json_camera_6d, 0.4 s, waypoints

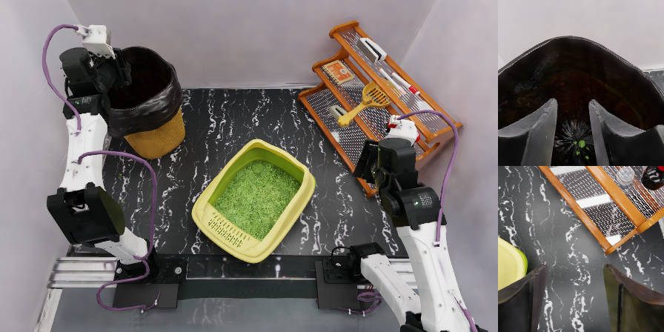R 322 -7 791, 19 -45 87, 97 19 -12, 55. L -356 -280 851, 7 -76 65, 100 6 -4, 33. Camera 956, -1 -50 -86
{"right": {"position": [0.322, -0.007, 0.791], "rotation": [0.115, -0.871, -0.478, 0.974, 0.193, -0.118], "gripper": 0.055}, "left": {"position": [-0.356, -0.280, 0.851], "rotation": [0.008, -0.653, -0.758, 0.997, 0.061, -0.042], "gripper": 0.033}}

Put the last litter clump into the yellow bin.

{"right": {"position": [0.322, -0.007, 0.791], "rotation": [0.115, -0.871, -0.478, 0.974, 0.193, -0.118], "gripper": 0.056}, "left": {"position": [-0.272, -0.253, 0.828], "rotation": [0.010, -0.684, -0.729, 0.996, 0.071, -0.053], "gripper": 0.046}}
